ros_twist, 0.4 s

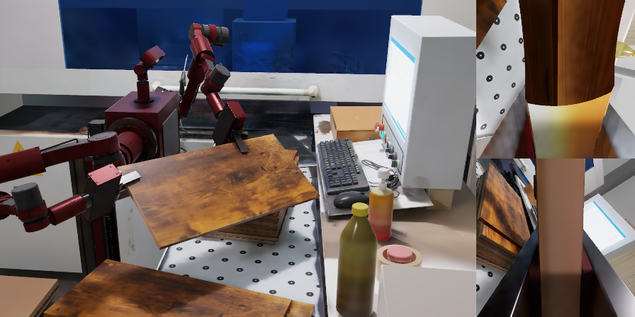R 102 -493 288, 58 81 10, 37 -37 85, 12. L 371 -232 284, 47 -72 -51, 37 -37 85, 12. Camera 521 -1774 827, -10 93 -34, 99 10 0

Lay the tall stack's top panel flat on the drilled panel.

right_twist: {linear: {x: -0.176, y: -0.061, z: -0.081}, angular: {x: -0.04, y: -0.08, z: -0.51}}
right_gripper: {position: 0.000}
left_twist: {linear: {x: -0.058, y: -0.220, z: -0.067}, angular: {x: -0.05, y: -0.09, z: -0.52}}
left_gripper: {position: 0.000}
